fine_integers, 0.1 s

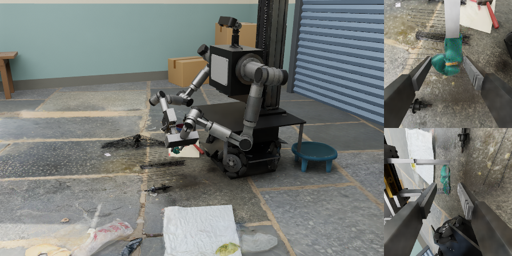R 356 24 222, -4 70 -72, -1 -72 -70, 30. L 360 61 196, -1 -70 -71, -100 0 1, 45. Camera 862 1675 937, -32 -88 -34, -94 34 0
35586,2368,22193,-23690,-26,538,2971,36013,6058,19551,17633,-17571,7186,4522

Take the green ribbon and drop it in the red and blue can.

35471,3142,21506,-23692,-21,575,2262,36193,6221,19643,17690,-17561,7262,3474
